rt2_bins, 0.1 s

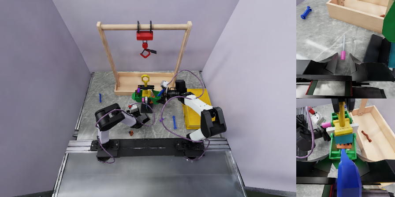R 318 -86 171, 23 90 -37, 97 -26 -2, 70. L 272 128 23, 88 36 -31, 38 -93 0, 43. Camera -184 0 968, 53 -1 -85, -1 -100 0

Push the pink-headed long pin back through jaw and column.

0 129 129 128 128 128 132 170 128 128 128 128 128 128 128
